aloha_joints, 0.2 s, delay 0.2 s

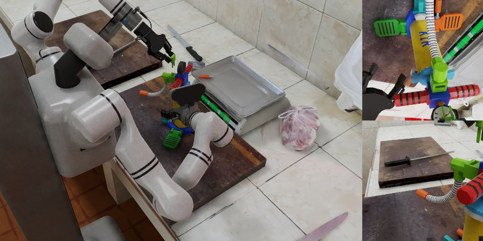R joints 10 90 -87 -107 -80 -76 126, 291 -61 197, 17 86 -49, 98 -19 0, 61. L joints -57 -51 98 126 89 66 -21, 340 29 332, 45 -59 -67, 85 50 13, 22. Camera -221 -833 1010, 42 60 -68, 82 -58 0
[-0.996, -0.888, 1.707, 2.202, 1.558, 1.149, -0.374, 0.35, 0.182, 1.577, -1.511, -1.870, -1.394, -1.332, 2.191, 0.98]

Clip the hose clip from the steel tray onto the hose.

[-0.952, -0.923, 1.738, 2.206, 1.589, 1.128, -0.357, 0.12, 0.182, 1.577, -1.511, -1.870, -1.394, -1.332, 2.191, 1.00]
